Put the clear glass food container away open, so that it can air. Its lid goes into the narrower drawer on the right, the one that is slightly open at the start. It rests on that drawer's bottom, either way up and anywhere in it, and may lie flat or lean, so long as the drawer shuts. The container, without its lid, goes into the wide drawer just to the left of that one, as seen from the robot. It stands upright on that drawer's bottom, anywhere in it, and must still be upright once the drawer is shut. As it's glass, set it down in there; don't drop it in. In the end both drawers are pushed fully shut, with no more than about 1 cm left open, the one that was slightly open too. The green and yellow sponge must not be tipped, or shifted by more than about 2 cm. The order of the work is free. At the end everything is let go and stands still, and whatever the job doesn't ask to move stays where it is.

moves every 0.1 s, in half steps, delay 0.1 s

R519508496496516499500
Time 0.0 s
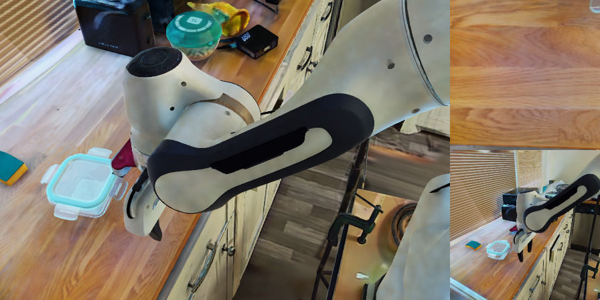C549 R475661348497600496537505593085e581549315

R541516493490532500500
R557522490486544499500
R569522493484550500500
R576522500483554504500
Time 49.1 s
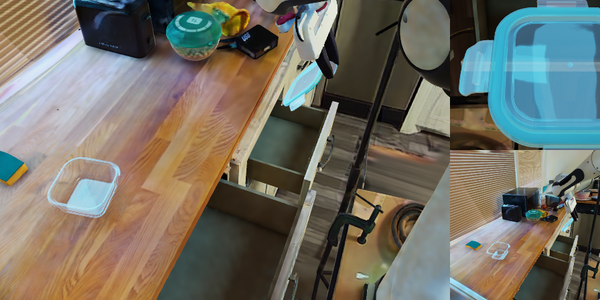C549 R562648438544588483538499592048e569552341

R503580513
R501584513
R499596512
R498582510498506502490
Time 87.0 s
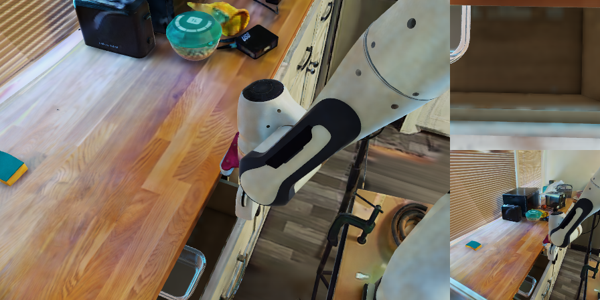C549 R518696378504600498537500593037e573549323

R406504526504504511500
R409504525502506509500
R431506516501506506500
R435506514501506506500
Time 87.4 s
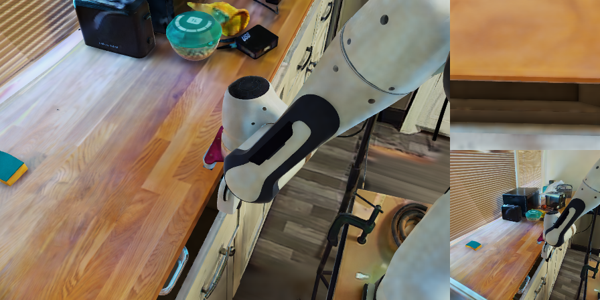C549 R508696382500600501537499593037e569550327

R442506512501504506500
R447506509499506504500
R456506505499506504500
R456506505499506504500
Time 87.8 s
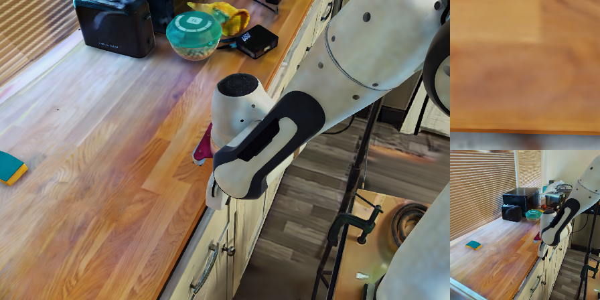C549 R502696385498600502537499593037e566551330

R458506503499504504500
R456504505499504504500
R449504507499504506500
R444504510499504506500
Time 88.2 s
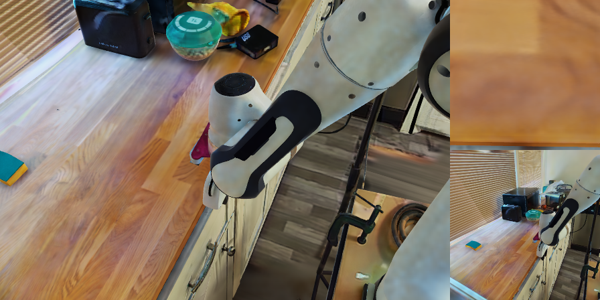C549 R501696385498600502537499593037e565551331

R440504511501502506500
R440502511
R440502511501502506500
R440502511501502506500
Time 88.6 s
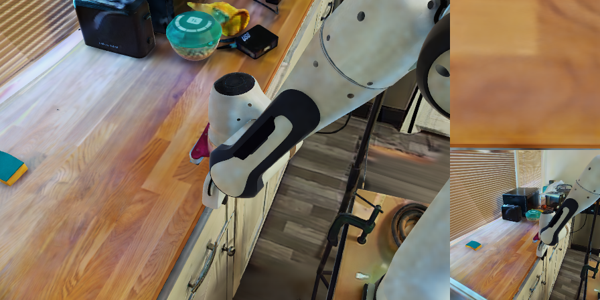C549 R501696385498600501538500592037e565551331

R440502511501502506500
R440502511501502506500
R440502511501502506500
R440502511503502507500
R440502511503502507500
R440502511503502507500
R440502511503502507500
R440502511503502507500
R440502511503502507500
R440502511503502507500
R440502511503502507500
R500500500500500500500
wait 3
R527488498498500498540
R555474494498500498540
R574464490497500495533
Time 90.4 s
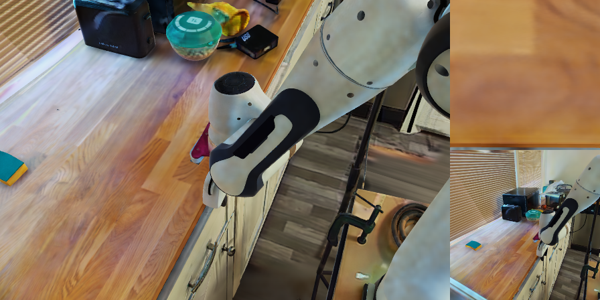C549 R502696386498600501538500592061e565551330

R586430490499500496514
R587398495
R585370504
R584354510
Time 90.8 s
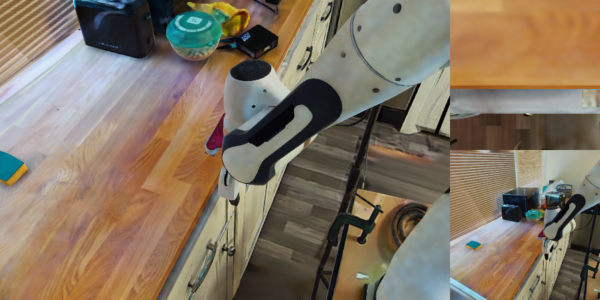C549 R511689387500600499539501592084e573549325

R565390504
R546432496
R529472490
R521496488
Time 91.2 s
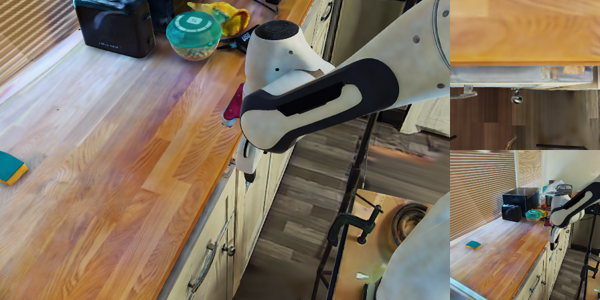C549 R518673389498600501539500592084e586549313

R519502490
R515498495
R511494498
R506492501
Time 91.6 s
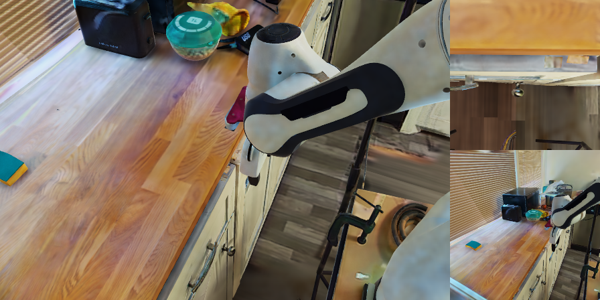C549 R520674388500600500538500593084e587549312

R502492500
R500494500
R500496498
hold
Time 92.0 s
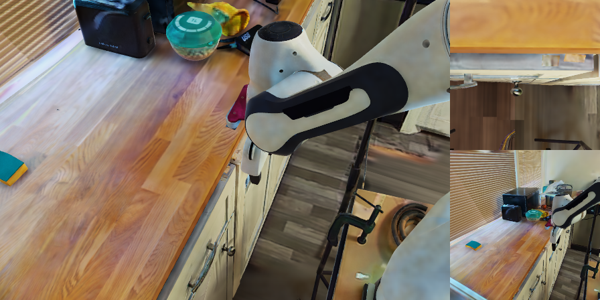C549 R520673388500600500538500593084e588549311

hold
hold
hold
hold
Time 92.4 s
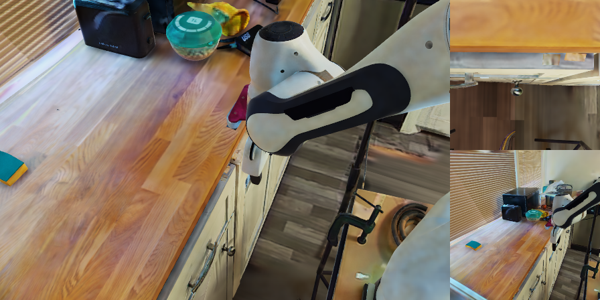C549 R521673388500600500538499593084e588549310

hold
hold
hold
hold
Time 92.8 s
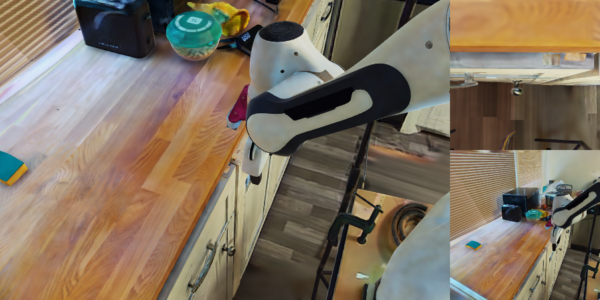C549 R521673388500600500538499592084e588549310

hold
hold
hold
hold
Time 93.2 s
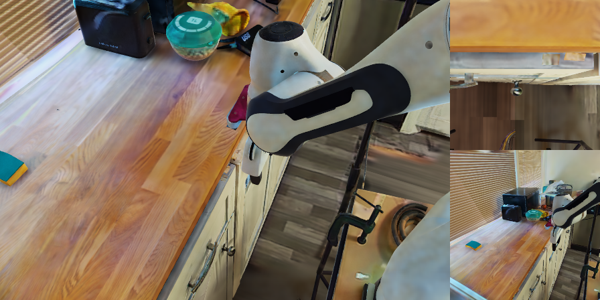C549 R521673388500600500538499592084e588549310

hold
hold
hold
hold
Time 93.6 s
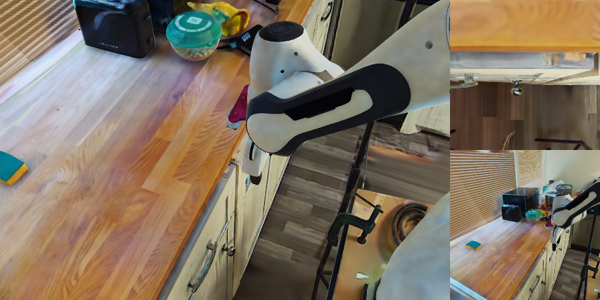C549 R521673388500600500538499592084e588549310

done
